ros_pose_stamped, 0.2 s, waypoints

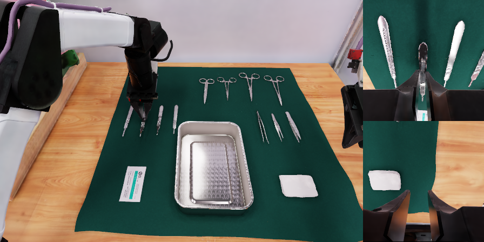R 254 -350 119, 36 1 -93, 1 -100 -1, 28. L 426 113 31, 19 4 -98, 0 -100 -4, 9. Camera -69 -10 494, 71 2 -70, 2 -100 -1
right_pose: {position: {x: 0.2536, y: -0.3496, z: 0.1189}, orientation: {x: -0.983, y: -0.006, z: -0.182, w: 0.006}}
right_gripper: {position: 0.0282}
left_pose: {position: {x: 0.4262, y: 0.1128, z: 0.0306}, orientation: {x: -0.995, y: 0.003, z: -0.093, w: 0.022}}
left_gripper: {position: 0.0095}

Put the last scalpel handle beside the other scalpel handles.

right_pose: {position: {x: 0.2538, y: -0.3493, z: 0.1191}, orientation: {x: -0.983, y: -0.006, z: -0.182, w: 0.006}}
right_gripper: {position: 0.0283}
left_pose: {position: {x: 0.4450, y: 0.1144, z: 0.0302}, orientation: {x: -0.993, y: 0.014, z: -0.113, w: 0.003}}
left_gripper: {position: 0.0000}
